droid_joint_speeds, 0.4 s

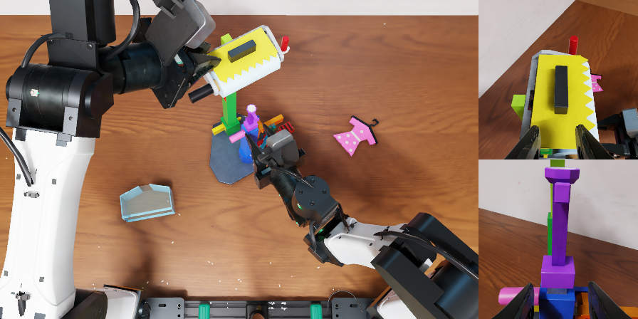R joints 44 96 24 69 12 -2, 337 3 182, 86 50 -6, 50 -86 3, 34. L joints -10 89 110 -62 41 31, 354 82 424, 48 -72 -50, -85 -53 -4, 23. Camera 29 36 909, 33 0 -94, 0 -100 0

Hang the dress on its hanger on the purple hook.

[0.04, -0.11, -0.14, 0.04, 0.06, 0.00, 0.63, 0.00, 0.00, 0.00, 0.00, 0.00, 0.00, 0.75]
